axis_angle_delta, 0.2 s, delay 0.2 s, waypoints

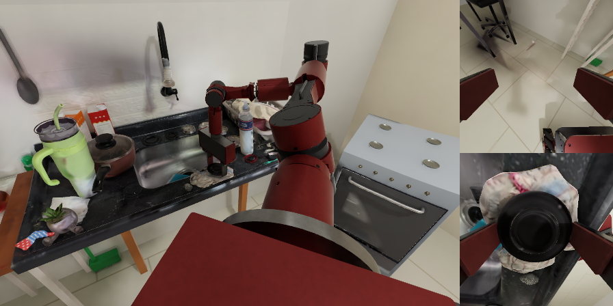R 330 -656 39, -1 0 -100, -89 46 1, 80. L 470 416 -129, 76 -1 -65, 0 -100 2, 92. Base. Head -69 37. Camera 52 -54 606, 28 -75 -60, -93 -36 1

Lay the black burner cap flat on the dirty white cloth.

right position: 0.2 0.0 0.0; rotation: -0.17 -0.93 -0.32 0.7; gripper: 3.9
left position: 0.1 0.0 0.0; rotation: 0.30 0.64 0.71 0.2
base: 0.0 0.0 0.1
head: 0.1 -0.1
